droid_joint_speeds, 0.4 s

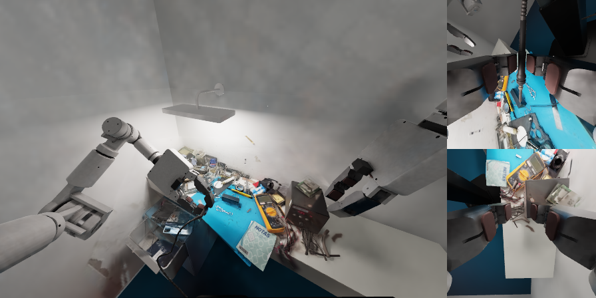R joints 39 34 8 -98 123 111 -8, 324 -369 216, 13 21 -97, 86 -51 0, 53. L joints -142 -75 122 -92 -103 99 109, 368 52 129, -42 -76 -50, -25 63 -74, 25. Torso joints 97. Base. Camera 53 -1 580, 87 -1 -50, 0 -100 0

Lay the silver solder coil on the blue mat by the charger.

[0.14, -0.10, -0.10, 0.05, 0.03, 0.08, -0.06, 0.47, -0.03, -0.08, 0.05, 0.03, 0.06, -0.07, -0.04, 0.76, 0.000, 0.000, 0.000, 0.000]
